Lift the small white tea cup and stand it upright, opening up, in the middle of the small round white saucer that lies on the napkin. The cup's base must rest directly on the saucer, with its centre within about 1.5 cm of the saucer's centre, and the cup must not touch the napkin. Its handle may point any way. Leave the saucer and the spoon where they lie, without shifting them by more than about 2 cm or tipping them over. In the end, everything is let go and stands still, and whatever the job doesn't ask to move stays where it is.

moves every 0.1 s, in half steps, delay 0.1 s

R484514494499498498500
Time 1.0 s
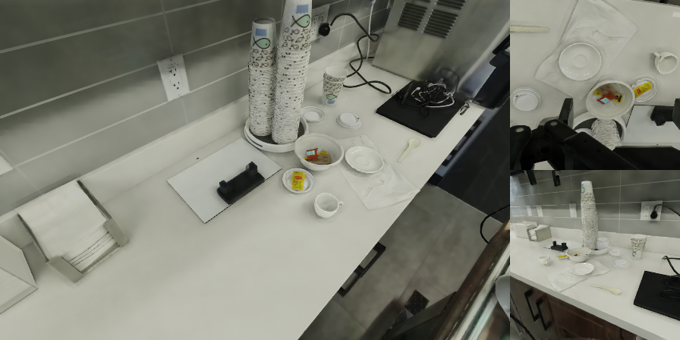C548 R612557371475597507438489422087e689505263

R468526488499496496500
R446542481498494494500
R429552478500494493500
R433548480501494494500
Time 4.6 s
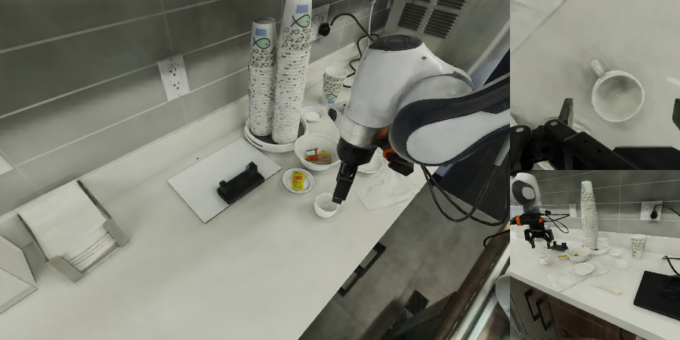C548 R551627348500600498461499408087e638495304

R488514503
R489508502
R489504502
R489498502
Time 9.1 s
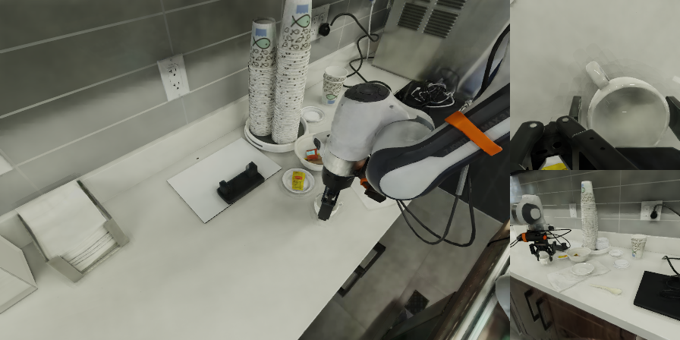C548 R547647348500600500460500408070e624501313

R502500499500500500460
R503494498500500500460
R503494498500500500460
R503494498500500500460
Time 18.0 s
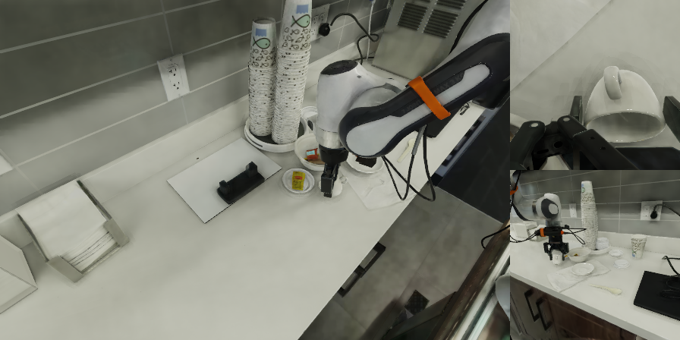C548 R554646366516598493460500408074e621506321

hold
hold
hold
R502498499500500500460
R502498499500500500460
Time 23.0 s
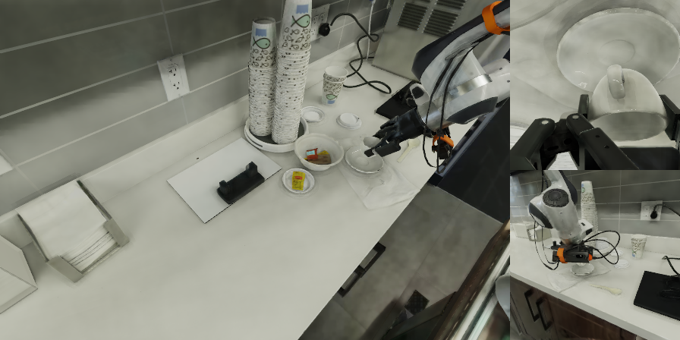C548 R585635397448582523460500409063e642496315

hold
R498500497
R498498497
hold
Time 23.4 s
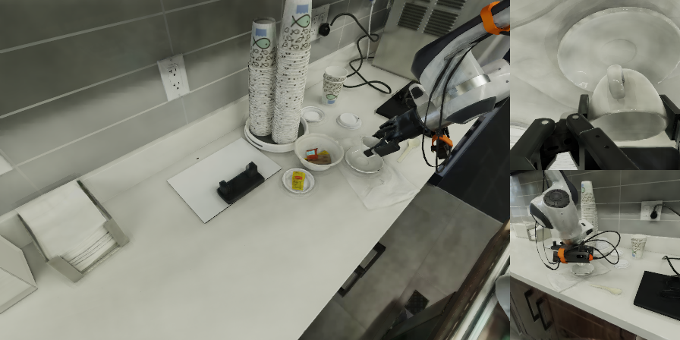C548 R584636397447582523460500408063e641497315

hold
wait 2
R503512501
R503524501
R503524501
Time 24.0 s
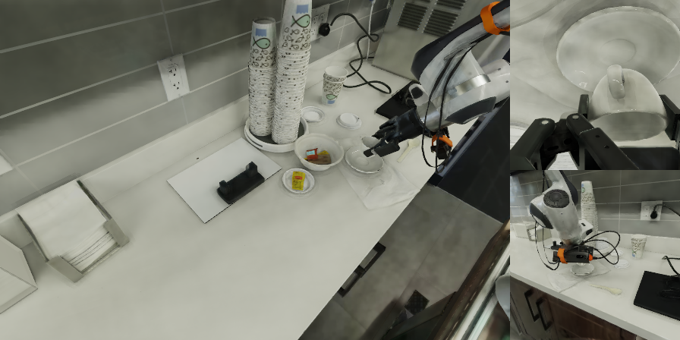C548 R584636397447582523460500409063e641497316

R501530502
R498530504
R498528504
R498524504
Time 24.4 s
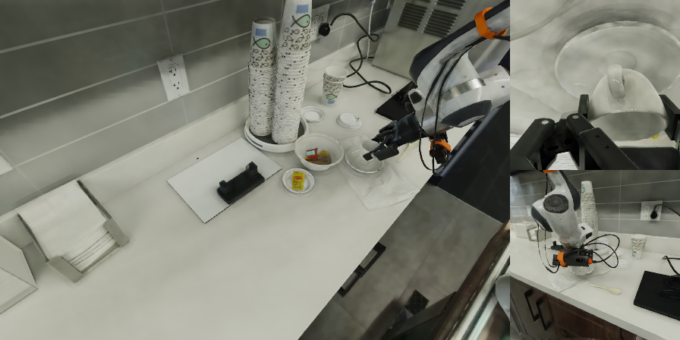C548 R585639397448582523459500409063e639498317

R498522504
R498522504
R496518505
R498518504
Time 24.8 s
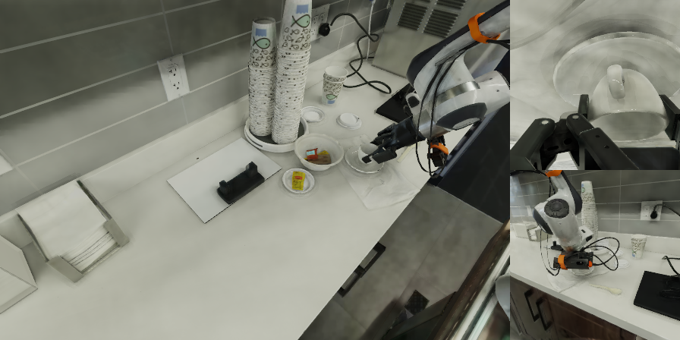C548 R585642397448582523459500409063e638499319

R499516506
R499512506
R499508506
R498504504
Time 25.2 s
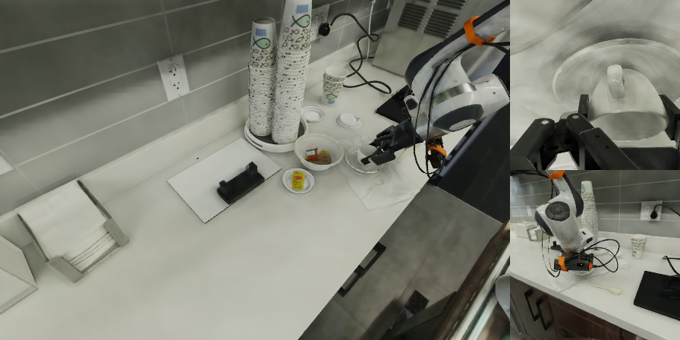C548 R585644397448582523459500409063e637500321

R499504503
hold
hold
hold
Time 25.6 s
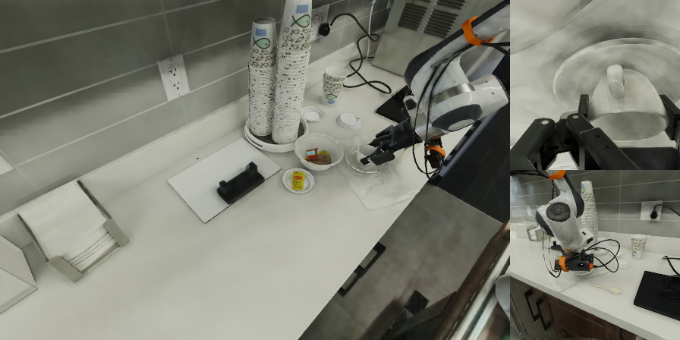C548 R585644397448582523460500408063e636500321

hold
hold
R502502499500500500525
R502502499500500500525
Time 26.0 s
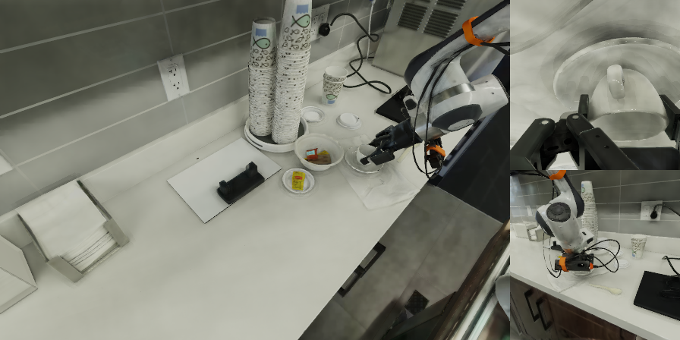C548 R585644397447582523460500408063e636500321

R502502499499500498525
R502500499499500498519
R499498498500500500510
hold
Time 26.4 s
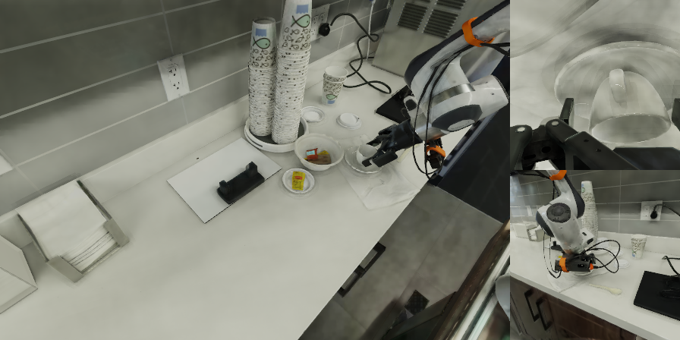C548 R585645397447582523460500408087e636500322

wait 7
R505486497
R509474496
R519452492
R524432486
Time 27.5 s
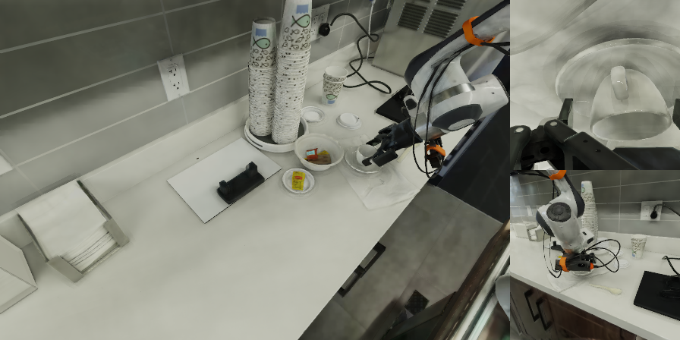C548 R585644398447582523460500408088e637499321

R530414480
R534404475
R532408476
R528416476
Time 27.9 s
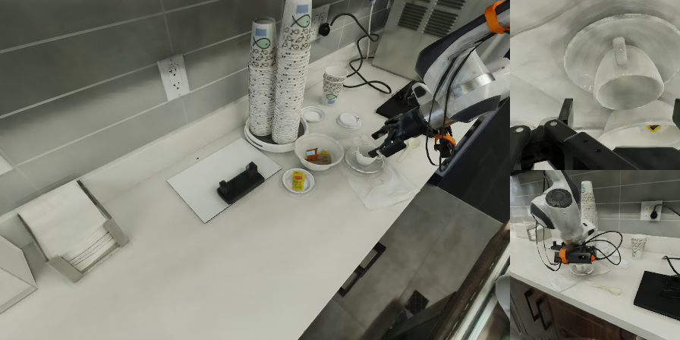C548 R587634398447582522461500408088e643496314

R523444480
R520468484
R518486488
R518496490
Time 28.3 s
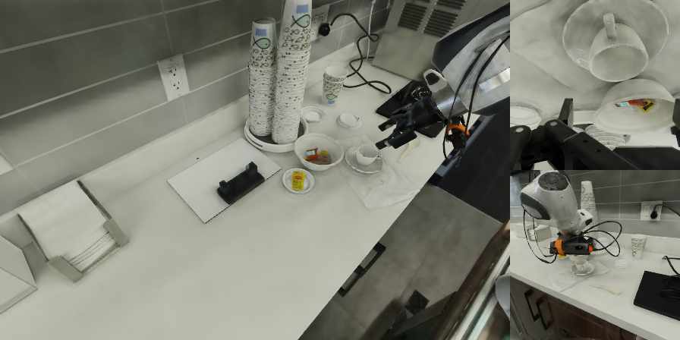C548 R588625396446581522461499408088e650494307

R515500494
R515498497
R512496497
R508496497
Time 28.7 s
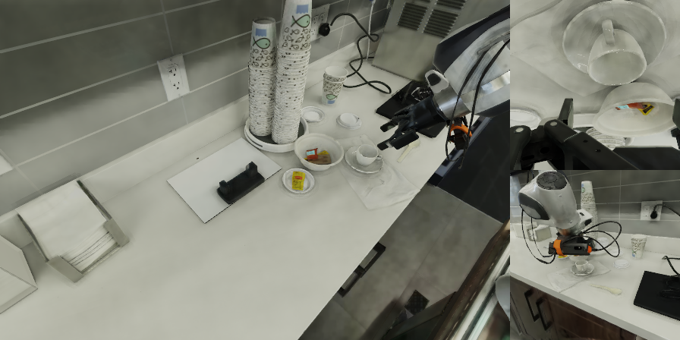C548 R589626395447582523460499408088e651493306

R503496498
hold
hold
hold
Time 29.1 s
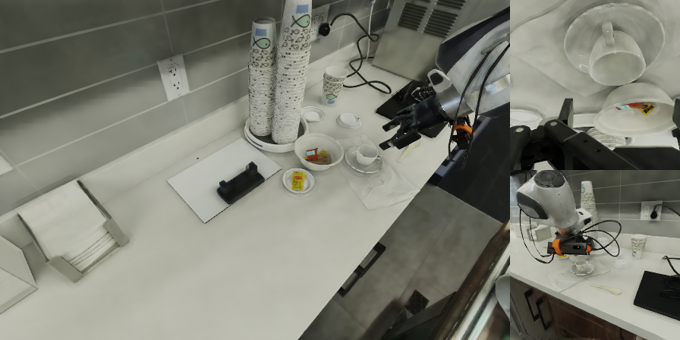C548 R590625395447582523460500409088e652493305

hold
hold
hold
hold
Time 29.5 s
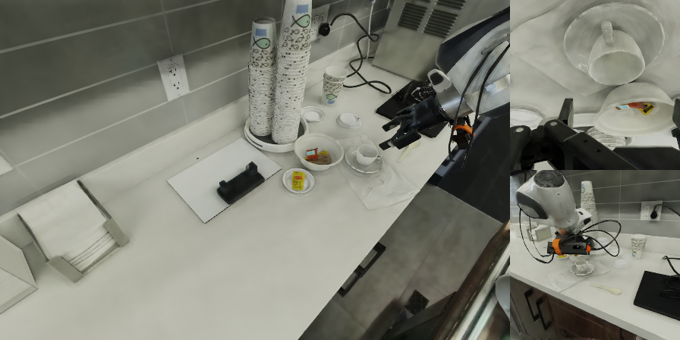C548 R590625395447582523460500408088e652493305

hold
hold
hold
hold
